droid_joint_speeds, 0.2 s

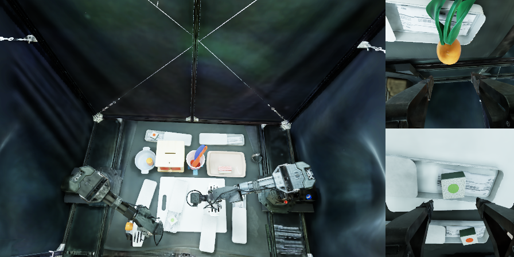R joints 9 6 23 0 60 9, -64 -126 80, 0 0 -100, 100 4 0, 55. L joints -31 15 19 -18 88 -25, -194 280 89, 1 62 -79, -100 2 0, 51. Camera -212 -6 1234, 43 0 -90, 3 -100 2

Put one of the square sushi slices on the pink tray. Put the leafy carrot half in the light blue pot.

[0.00, 0.12, 0.04, 0.00, -0.14, -0.01, 0.04, 0.00, 0.13, 0.08, 0.00, -0.22, 0.06, 0.04]
